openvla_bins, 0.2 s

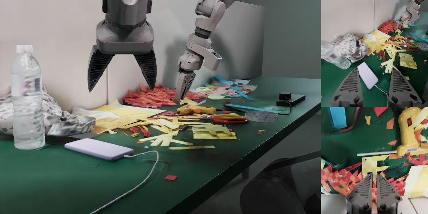R 73 -37 1350, -30 88 37, -56 15 -81, 16. L -82 -46 766, -12 64 76, 98 -3 19, 119. Camera 239, 0 -98 -18

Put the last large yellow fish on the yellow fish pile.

128 124 127 128 130 128 0 128 128 128 128 128 128 252
